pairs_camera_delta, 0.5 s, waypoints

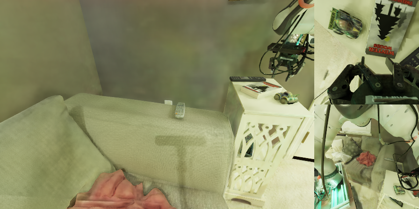R 643 -138 793, 4 86 51, -51 -42 75, 61. Camera 391, -5 -86 -51

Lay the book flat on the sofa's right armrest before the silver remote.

position x=+9 y=-4 z=+33 rotation rx=+0.4 ry=+6.8 rz=+4.0 grip=+1
